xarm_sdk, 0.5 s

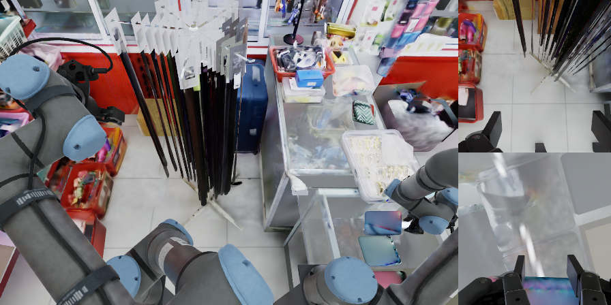R 289 -795 19, 0 0 -100, -95 30 0, 44. L 371 365 614, 45 -2 -89, 0 -100 2, 87. Camera -134 36 1196, 57 -2 -82, -1 -100 2
right.set_servo_cartesian([289.3, -794.8, 19.3, -180.0, -0.1, -107.5])
right.set_gripper_position(424)
left.set_servo_cartesian([370.8, 365.1, 614.0, 178.8, -26.8, 0.7])
left.set_gripper_position(844)

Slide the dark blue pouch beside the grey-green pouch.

right.set_servo_cartesian([307.2, -737.4, 16.6, -180.0, -0.1, -106.0])
